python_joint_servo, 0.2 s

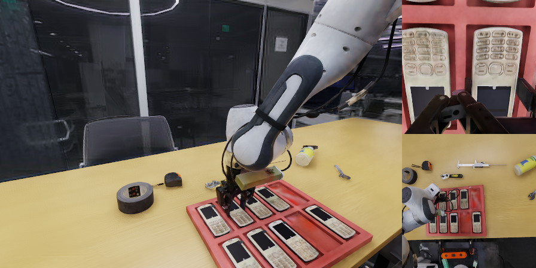R joints 3 22 10 -133 -11 155 21, 507 126 32, -1 1 -100, 0 100 1, 55. Camera 67 458 473, 86 -40 -31, -42 -91 0
arm.servo_j([0.045, 0.384, 0.170, -2.315, -0.185, 2.706, 0.359])
arm.gripper.move(0.055)

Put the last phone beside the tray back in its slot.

arm.servo_j([0.049, 0.382, 0.168, -2.312, -0.191, 2.700, 0.369])
arm.gripper.move(0.042)
